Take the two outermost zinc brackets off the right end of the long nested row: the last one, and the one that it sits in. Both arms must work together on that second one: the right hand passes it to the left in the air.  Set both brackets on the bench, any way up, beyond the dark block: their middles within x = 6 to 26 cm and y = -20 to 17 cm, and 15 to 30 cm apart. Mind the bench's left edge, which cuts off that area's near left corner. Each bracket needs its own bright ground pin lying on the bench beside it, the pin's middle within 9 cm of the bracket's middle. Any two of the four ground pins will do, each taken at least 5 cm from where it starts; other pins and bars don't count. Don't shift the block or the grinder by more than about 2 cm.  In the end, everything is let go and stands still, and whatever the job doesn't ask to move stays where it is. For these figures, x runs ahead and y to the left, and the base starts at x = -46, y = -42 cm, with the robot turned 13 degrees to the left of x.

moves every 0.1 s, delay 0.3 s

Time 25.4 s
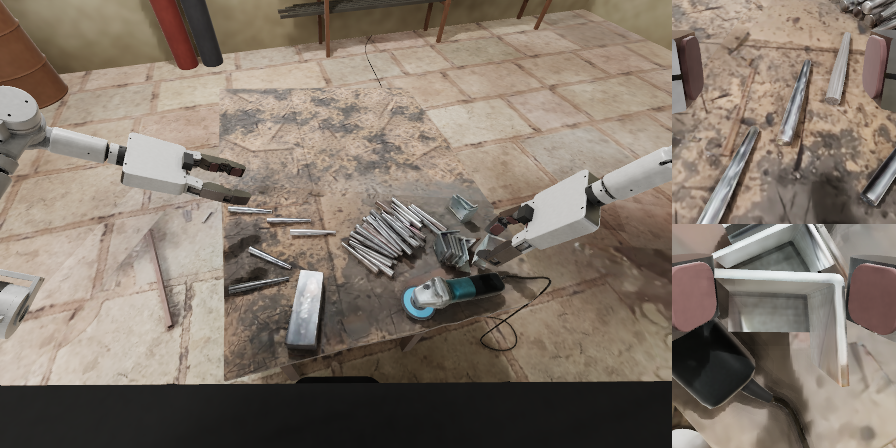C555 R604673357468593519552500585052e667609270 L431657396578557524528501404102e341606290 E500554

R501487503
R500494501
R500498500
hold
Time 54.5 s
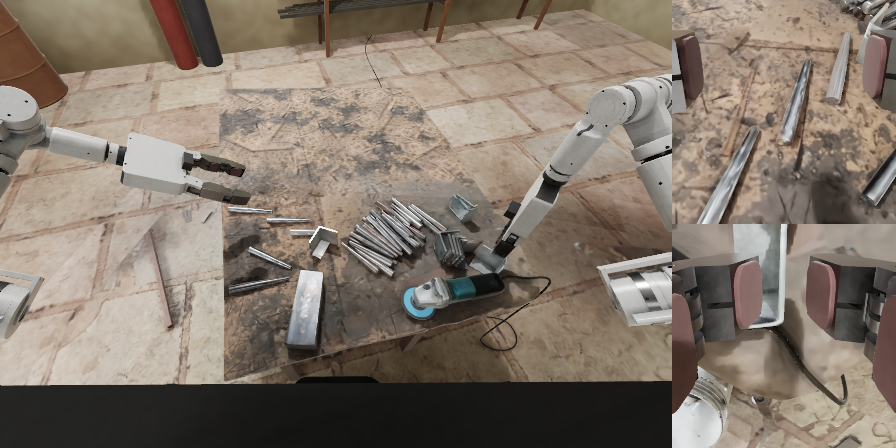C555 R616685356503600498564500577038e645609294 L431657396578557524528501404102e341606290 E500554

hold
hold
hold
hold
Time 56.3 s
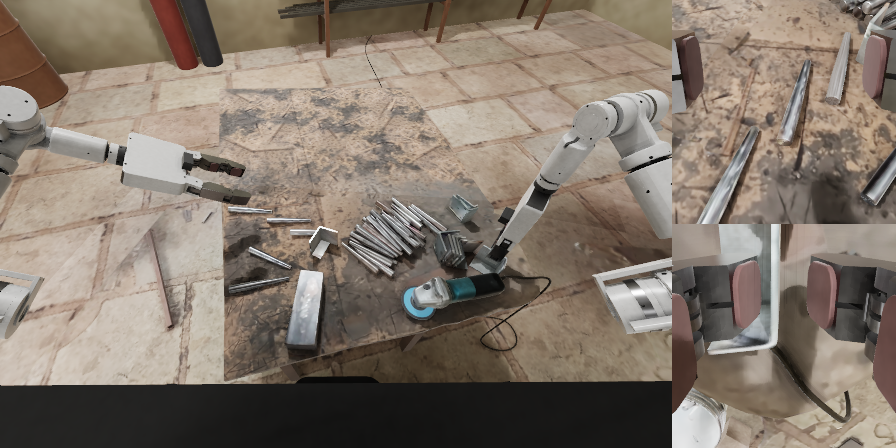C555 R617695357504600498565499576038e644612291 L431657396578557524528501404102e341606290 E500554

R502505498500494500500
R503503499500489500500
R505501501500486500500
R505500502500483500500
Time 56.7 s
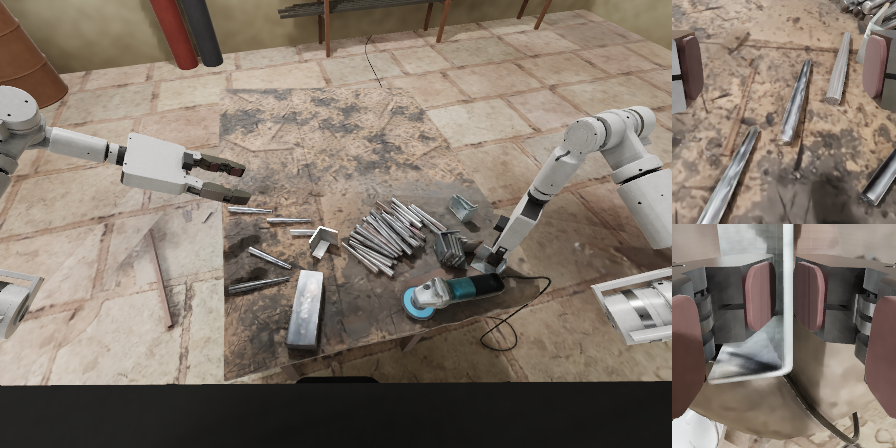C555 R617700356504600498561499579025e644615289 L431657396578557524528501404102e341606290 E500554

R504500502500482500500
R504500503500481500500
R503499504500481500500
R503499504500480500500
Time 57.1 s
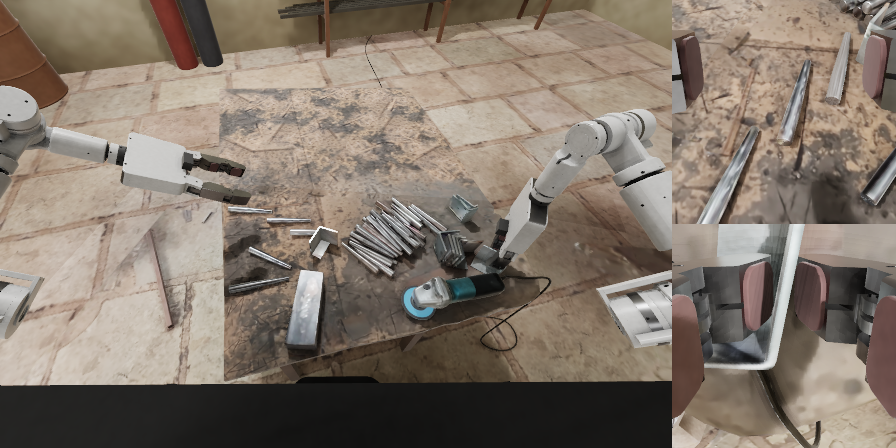C555 R618701356504600498539500592025e646614288 L431657396578557524528501404102e341606290 E500554

R503500504500480499500
R503500504500481499500
R502499504500482500500
R502499503500483500500
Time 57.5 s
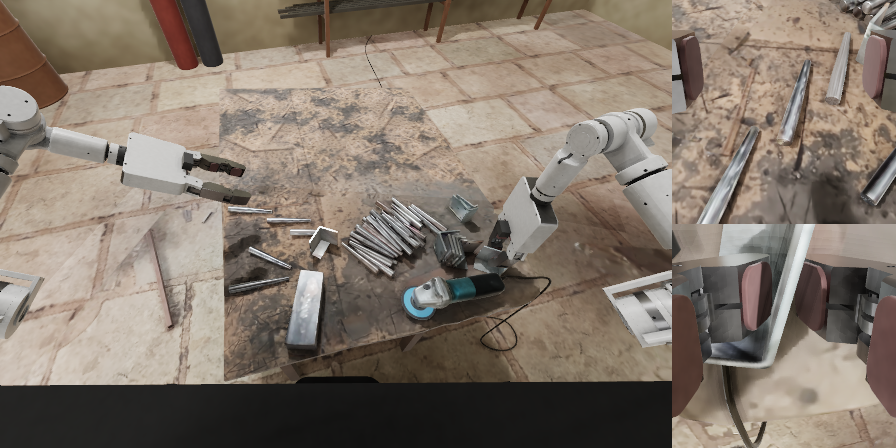C555 R620701358505600500509500600025e648612289 L431657396578557524528501404102e341606290 E500554

R499497502500491500511
R497496501500497500511
R497486500500499500508
R498477499
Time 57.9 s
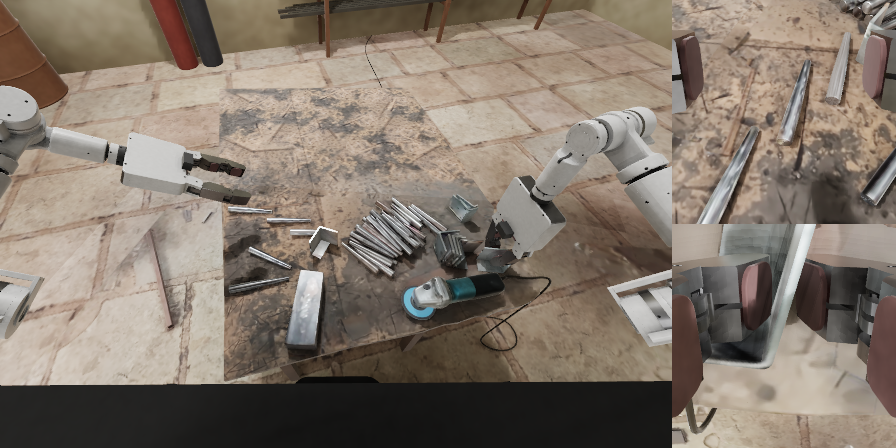C555 R620700359505600500487500599033e649610289 L431657396578557524528501404102e341606290 E500554

R499468501500501500500
R499462501500502500500
R499471502501514501508
R500484502502526502509
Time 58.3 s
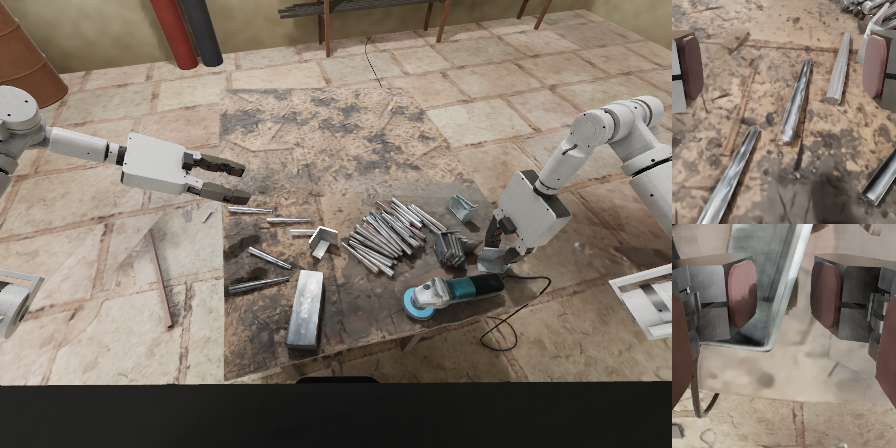C555 R619692359505600500487501599041e649608291 L431657396578557524528501404102e341606290 E500554

R500492500503534503513e497510496
R500497499503539503511e496514493
R498499498502538503514
R499499498502539503511
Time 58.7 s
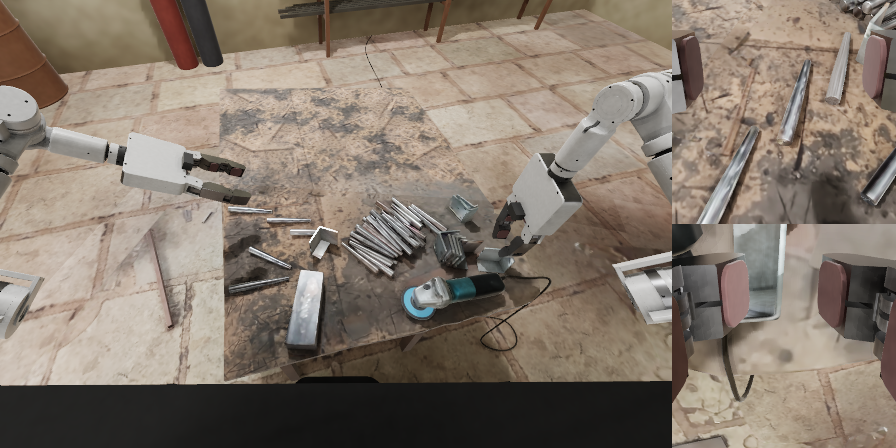C555 R619683360503600501515498599053e649606293 L431657396578557524528501404102e341606290 E500554

R500499498503539503514
R500499499503539503510
R499499498502538503515
R499499498502537503511
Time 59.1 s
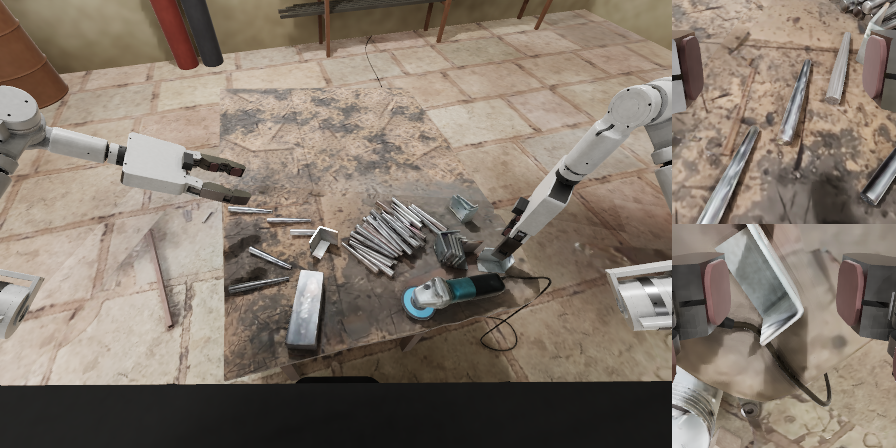C555 R619682359500600506575496566078e647612290 L431657396578557524528501404102e341606290 E500554

R499499499502531502512
R499499499502524502508
R499499499501516501500e504500496
R499500499501509501500e507496498
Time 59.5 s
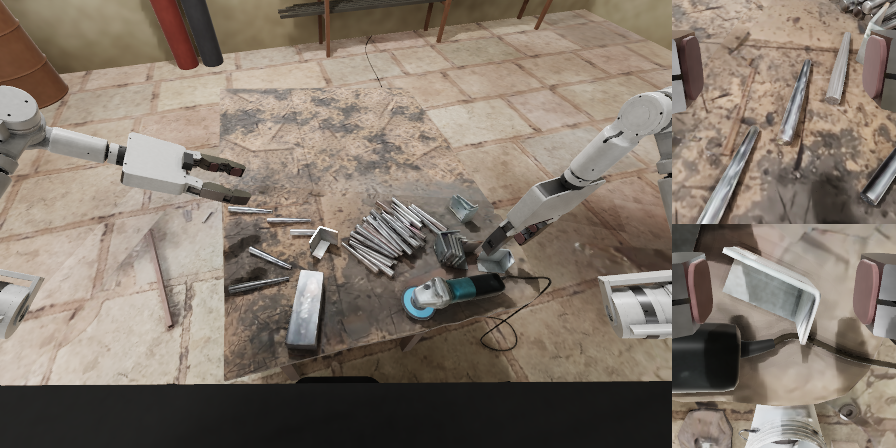C555 R620681358501600509599498517098e645616287 L431657396578557524528501404102e341606290 E500554

R501500500500504500500
hold
hold
hold
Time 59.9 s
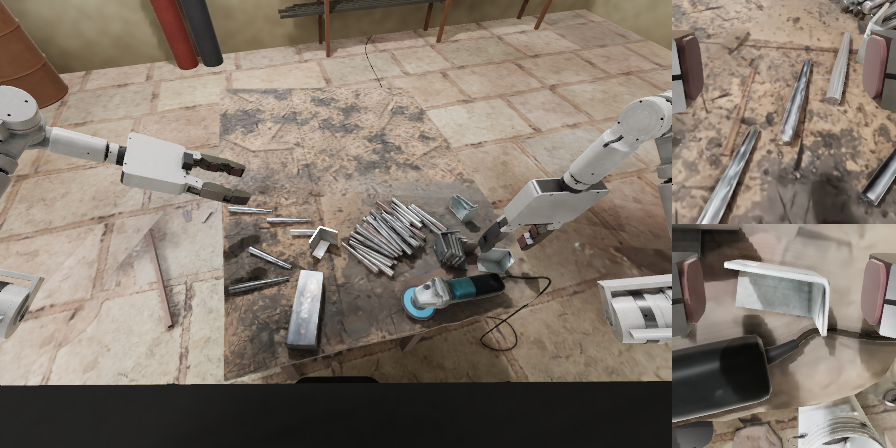C555 R619682358501599510600499500101e645617286 L431657396578557524528501404102e341606290 E500554

hold
R499502499500503500500
R497504499499506500500
R496507498498506501500
R496510499498506501500
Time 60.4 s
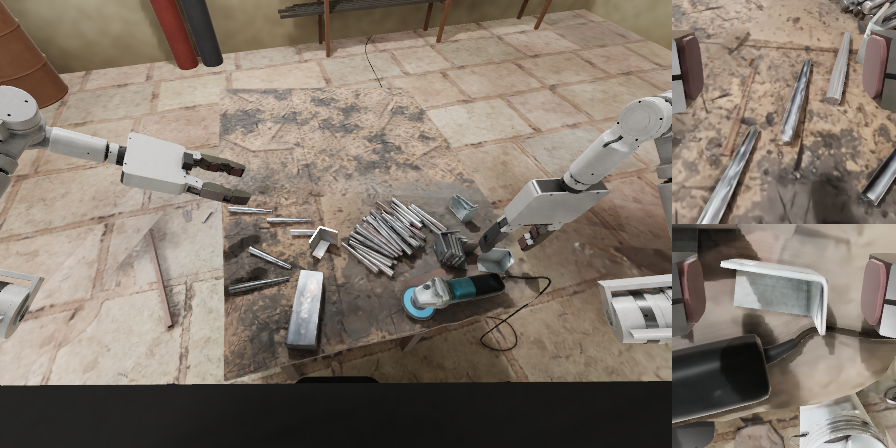C555 R619682358501599510600499498101e645617286 L431657396578557524528501404102e341606290 E500554

R498514499498504500500
R499516499e506499495
R499516499e509500493
R502516499
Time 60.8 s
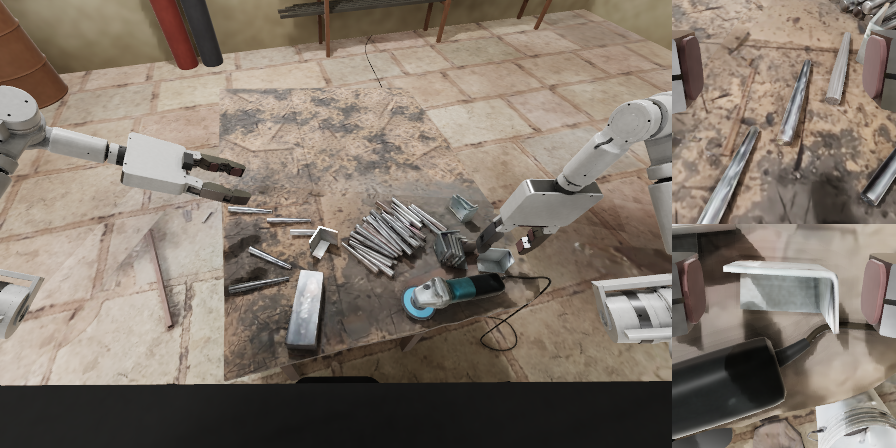C555 R618686357501600507599499490101e644618286 L431657396578557524528501404102e341606290 E500554

R501511499500500500485
R500505499500500500485
R500502500500500500483
R500501500500500500482
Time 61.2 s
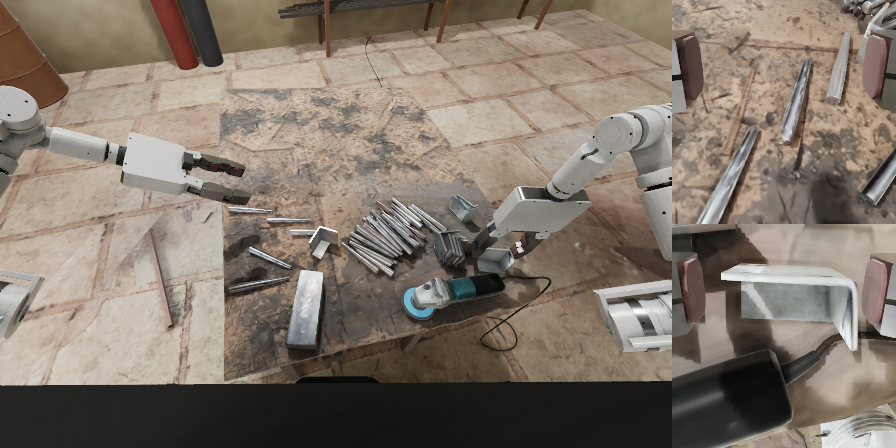C555 R617692358501600507600500490093e645619285 L431657396578557524528501404102e341606290 E500554

R500500500500500500482
R500500500500500500490
R500501500500500500480e505496499
R500501500500500500488e505496499
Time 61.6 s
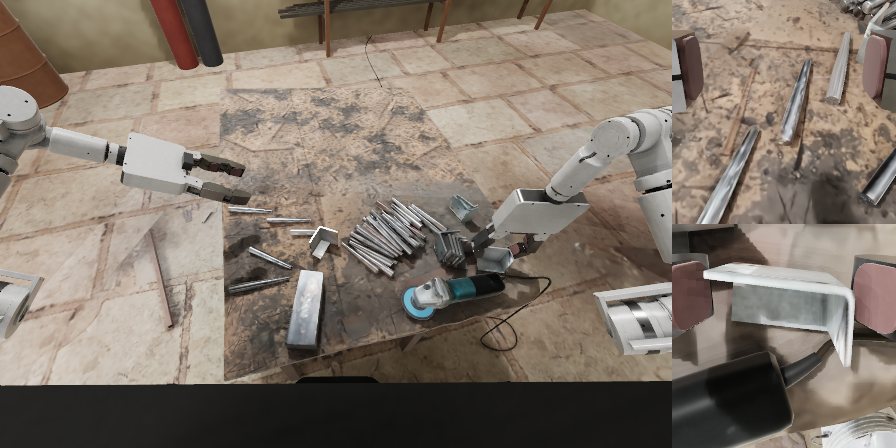C555 R617693358501600507599500490062e645619284 L431657396578557524528501404102e341606290 E500554

R502500500500500500471
R500500500500500500471
R500501500500500500471
hold
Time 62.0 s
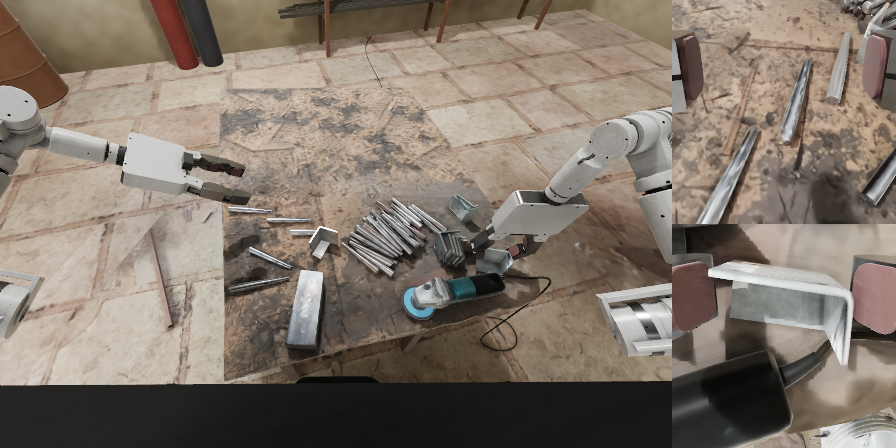C555 R617694357501600507600500490055e646619284 L431657396578557524528501404102e341606290 E500554

hold
hold
hold
R500495500
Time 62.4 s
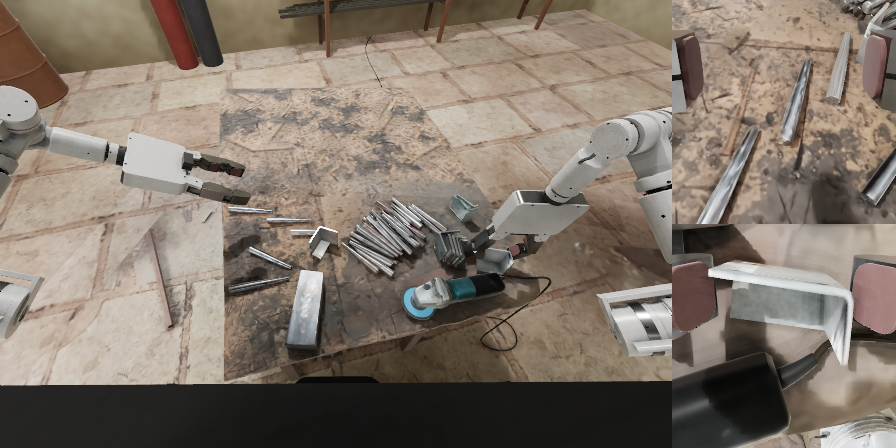C555 R618694357501600507600499490055e646618284 L431657396578557524528501404102e341606290 E500554

R500489500
R500479500
R500471501
R500465502
R500462502
R500462503
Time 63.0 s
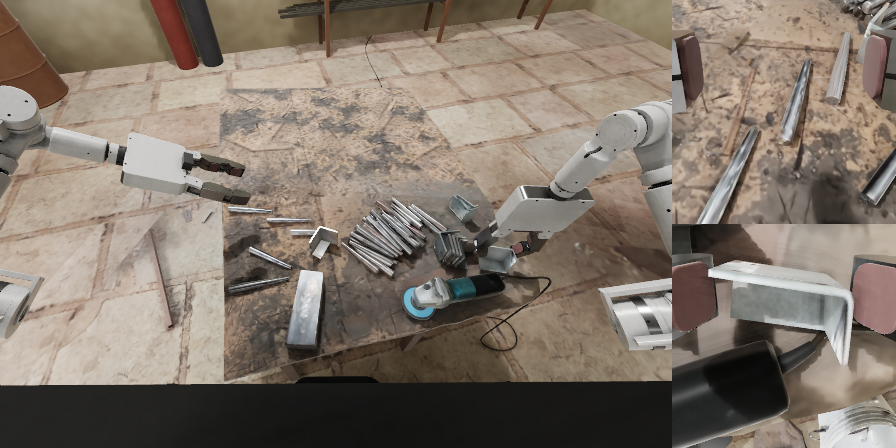C555 R618686357501600506600499490055e646616287 L431657396578557524528501404102e341606290 E500554

R499463502
R499469502
R500474502
R500484501
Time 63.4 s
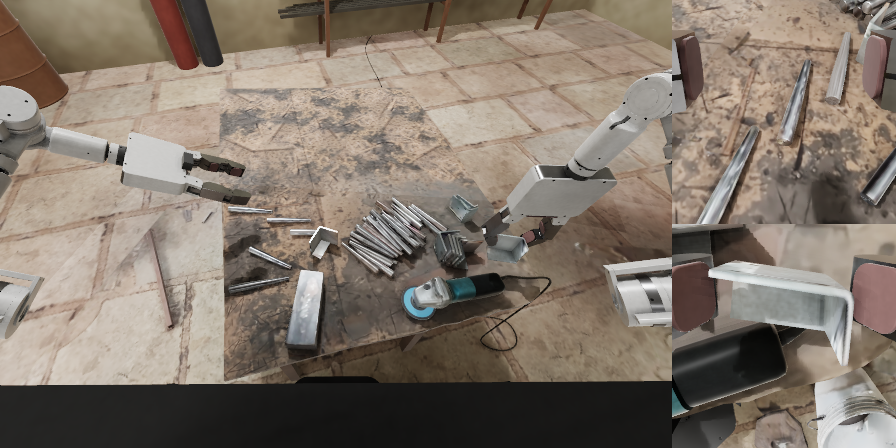C555 R618671356502600506599499490055e646609292 L431657396578557524528501404102e341606290 E500554

R500490501
R500495501
hold
hold
